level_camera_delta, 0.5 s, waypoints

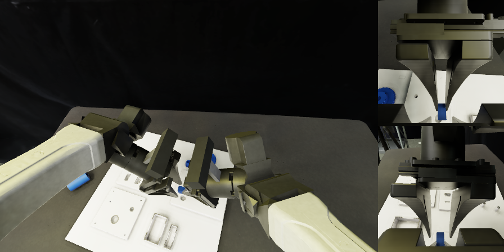R -16 467 170, -84 50 21, 24 0 97, 10. L -47 472 178, 78 59 -21, -25 -1 -97, 31. Camera 569, -2 78 63, 100 3 0

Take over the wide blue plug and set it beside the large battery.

R500500500500500500490 L503497499501498500499
